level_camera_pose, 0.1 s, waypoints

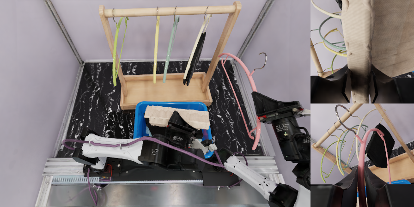R 317 446 285, -12 -17 98, 74 64 20, 11. L 75 577 274, 37 29 88, -8 96 -28, 25. Camera 957, -1 87 50, 100 1 0
R579611321488483598574564520011 L519644318537529588492596472025

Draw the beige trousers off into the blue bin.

R571608336490481598573565521000 L518647333532534588496594465000
